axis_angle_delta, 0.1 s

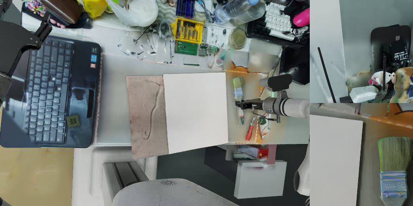R 275 -393 22, 0 0 -100, 27 -96 0, 17. L 431 328 234, 93 -25 -26, -27 -96 -4, 63. Camera 288 210 712, -5 -32 -95, 7 -95 32

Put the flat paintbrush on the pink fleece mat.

right position: -0.2 2.1 2.4; rotation: 0.42 -0.37 0.83 0.2; gripper: 0.0
